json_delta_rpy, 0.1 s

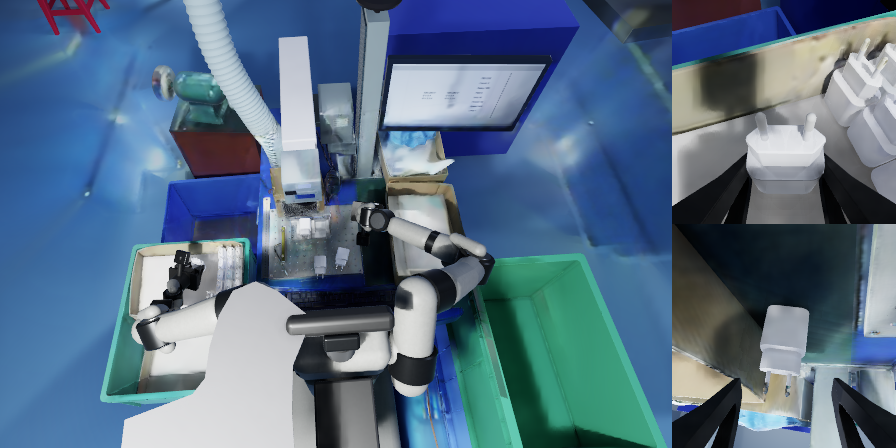R 518 -153 79, 54 -31 -78, 33 93 -14, 56. L 406 474 -34, 77 -27 -58, -33 -94 -1, 40. Camera -178 18 1226, 50 -3 -87, -7 -100 0

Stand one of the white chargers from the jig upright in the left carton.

{"left": {"position": {"x": 0.2, "y": 0.1, "z": 0.8}, "grip": 0.38}}
